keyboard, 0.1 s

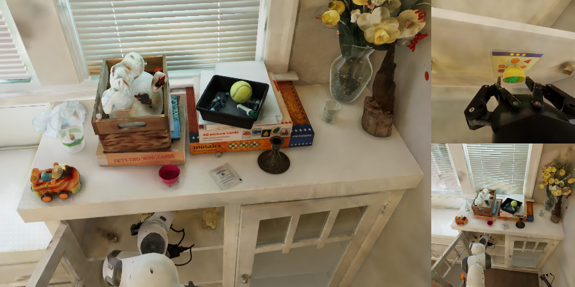R -234 1131 725, -19 71 68, -96 0 -27, 70. Camera 1170, 0 71 71, 100 0 0

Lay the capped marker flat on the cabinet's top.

> w1
